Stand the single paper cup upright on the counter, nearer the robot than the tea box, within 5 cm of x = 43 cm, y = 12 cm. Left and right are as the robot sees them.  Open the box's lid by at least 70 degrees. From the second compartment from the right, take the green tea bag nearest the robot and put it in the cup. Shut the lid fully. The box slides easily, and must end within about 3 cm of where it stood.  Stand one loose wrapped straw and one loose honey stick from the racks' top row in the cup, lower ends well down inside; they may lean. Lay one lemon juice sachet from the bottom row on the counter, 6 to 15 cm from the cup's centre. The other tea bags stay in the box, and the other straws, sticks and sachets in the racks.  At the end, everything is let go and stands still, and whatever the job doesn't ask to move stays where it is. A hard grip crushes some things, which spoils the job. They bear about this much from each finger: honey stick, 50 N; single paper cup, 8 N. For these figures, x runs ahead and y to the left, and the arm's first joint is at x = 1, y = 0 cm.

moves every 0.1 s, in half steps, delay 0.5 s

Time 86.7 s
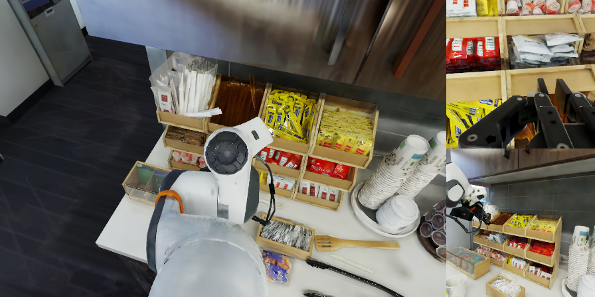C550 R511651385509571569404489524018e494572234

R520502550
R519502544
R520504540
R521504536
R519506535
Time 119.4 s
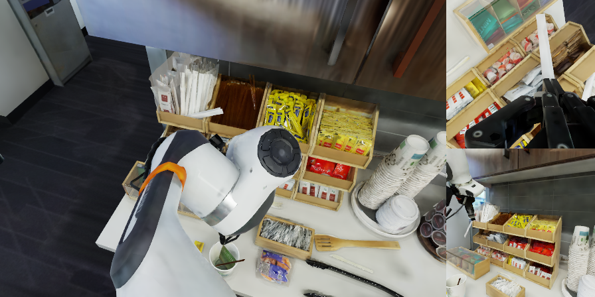C550 R499646361478580555438445555005e486571213

R507522430491476466495
R506514448494480473495
R504516448494480473495
R504516450494480473495
R504516452494480473495
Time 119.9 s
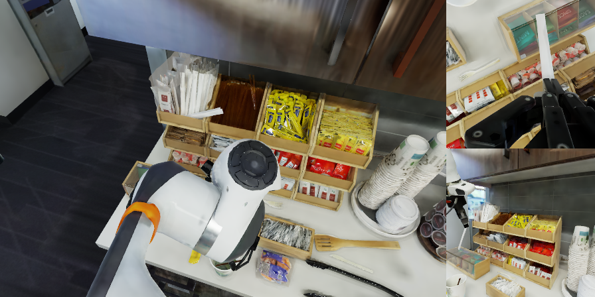C550 R500654346491589545421466551005e480574203

R500518464496480475495
R498518475497482479495
R498516486499484484495
R499512494500486486495
R500506500502486488495
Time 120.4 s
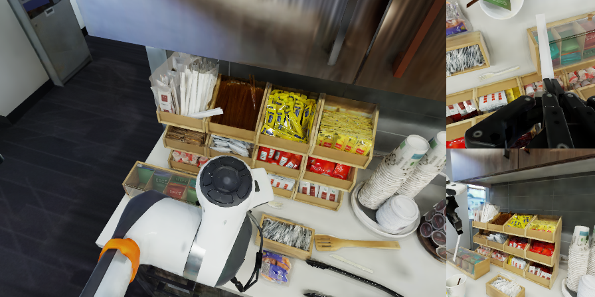C550 R501660335502593538412484545005e476576197

R499504504504488488495
R499502508504488488495
R496502510504488488495
R496498512506488491495
R497494516507490493495
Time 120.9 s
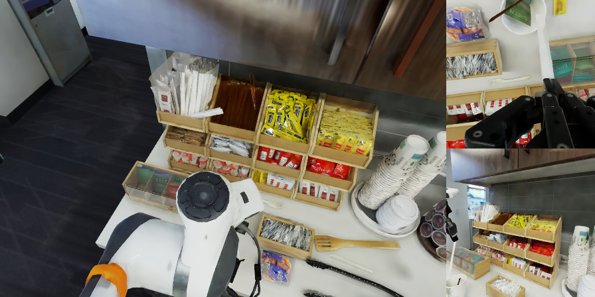C550 R501665330509594534409494540005e473578194

R499488518507492495495
R499486518507492497495
R497484520509492497495
R497484520509492497495
R495486515506494499495
